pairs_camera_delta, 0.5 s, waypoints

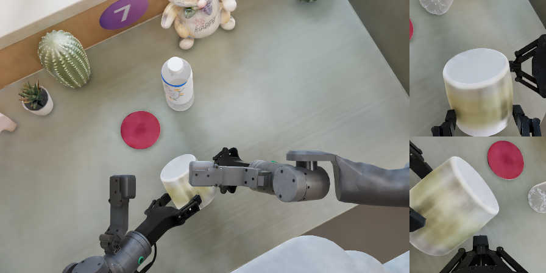R 13 63 1072, -57 -6 82, 3 -100 -5, 0. L -48 126 1054, 52 -48 71, 80 -3 -60, 72. Camera 1149, 0 -24 -97

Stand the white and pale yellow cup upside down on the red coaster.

R: position x=-47 y=+16 z=-5 rotation rx=+15.0 ry=-9.5 rz=+4.8 | L: position x=-32 y=+0 z=+3 rotation rx=+17.0 ry=-6.6 rz=+6.8 grip=-1
